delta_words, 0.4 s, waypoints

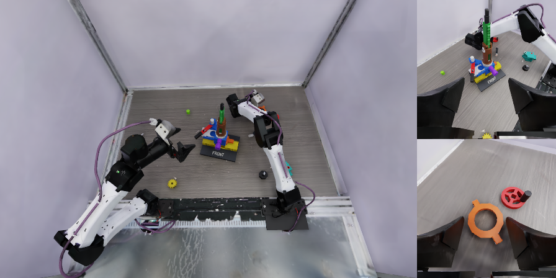R 269 928 698, 88 26 40, 42 0 -91, 84. L -109 638 363, 75 13 65, 66 0 -76, 89. Camera 956, -3 87 49, 100 3 0

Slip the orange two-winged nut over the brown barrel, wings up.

R down 5 tipaway 0 close 6 L right 0 tipaway 0 open 1
